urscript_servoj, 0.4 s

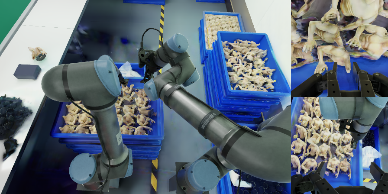R joints -52 -86 -115 -43 107 -58, 460 34 870, 15 49 -86, 97 9 23, 87. L joints -78 -117 -119 -28 78 -157, 574 177 587, 16 -19 -97, 23 96 -15, 33. Camera -92 -14 1600, 50 2 -87, 5 -100 0
servoj([-0.9131, -1.5010, -2.0126, -0.7421, 1.8735, -1.0065]) # right
rq_move(1) # right
servoj([-1.3626, -2.0386, -2.0685, -0.4897, 1.3543, -2.7427]) # left
rq_move(159) # left

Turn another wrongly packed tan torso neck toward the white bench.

servoj([-1.3579, -2.0124, -2.0693, -0.5166, 1.3537, -2.7379]) # left
